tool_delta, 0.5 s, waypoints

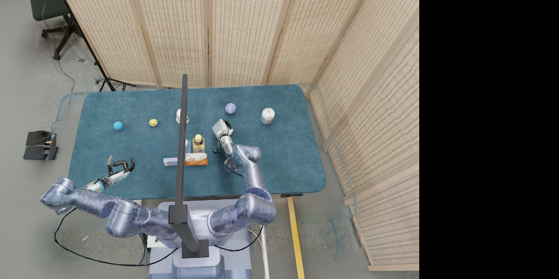R 95 1282 713, 20 96 18, -64 -1 77, 71, tips -39 86 123, -49 144 131, -50 72 89, -62 74 75, -78 69 66. L -411 1133 482, -7 10 99, 94 34 3, 83, tips -18 72 134, -8 142 154, 16 64 116, 31 67 102, 47 63 92. Camera 1322, 0 89 46, 100 0 0

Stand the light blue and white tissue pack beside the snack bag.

R491493470501536550454 L500500500500500500506t500500500i500500500
